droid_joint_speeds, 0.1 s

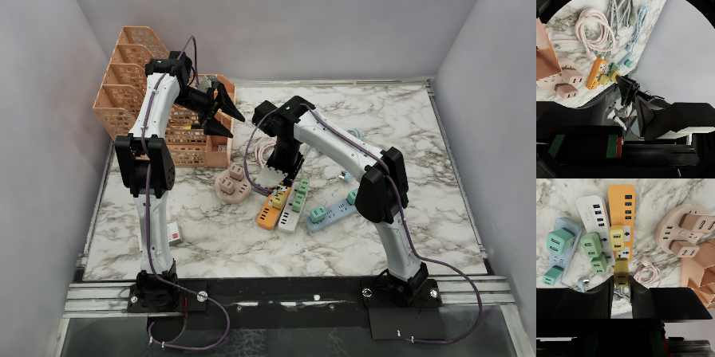R joints 45 125 120 -87 -10 -111, 307 -10 128, -15 11 -98, 44 90 3, 27. L joints -5 131 130 -84 55 -23, 409 128 213, -2 -82 -58, 27 -56 78, 57. Camera -180 46 948, 50 -1 -87, -2 -100 0

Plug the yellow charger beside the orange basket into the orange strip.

[0.02, 0.00, -0.11, 0.09, 0.00, 0.02, 1.00, 0.00, 0.00, 0.00, 0.00, 0.00, 0.00, 0.33]
